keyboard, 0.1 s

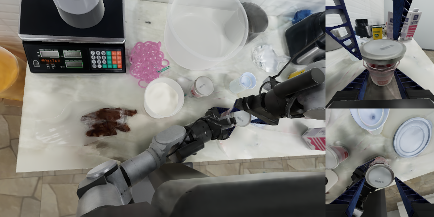R 414 591 87, -1 100 -1, 92 0 -40, 89. L 415 668 92, 91 17 37, 38 0 -93, 67. Camera 700, 18 97 17, 98 -18 0

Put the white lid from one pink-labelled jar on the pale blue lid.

R> s1 x41 L> x41
